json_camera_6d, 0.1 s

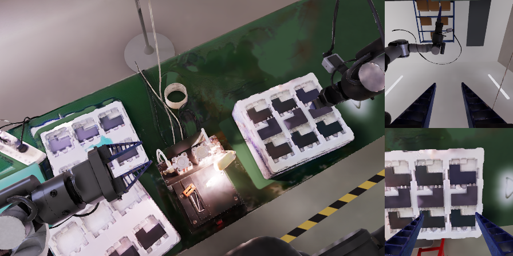R 411 -83 860, -10 11 99, 92 -36 13, 89. L -106 56 596, 88 -45 17, -48 -82 31, 47. Camera 997, 0 -35 -94
{"right": {"position": [0.411, -0.083, 0.860], "rotation": [-0.372, -0.926, 0.065, 0.923, -0.362, 0.131], "gripper": 0.089}, "left": {"position": [-0.106, 0.056, 0.596], "rotation": [-0.001, 0.350, 0.937, -0.479, -0.822, 0.307], "gripper": 0.047}}

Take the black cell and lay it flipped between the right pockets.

{"done": true}
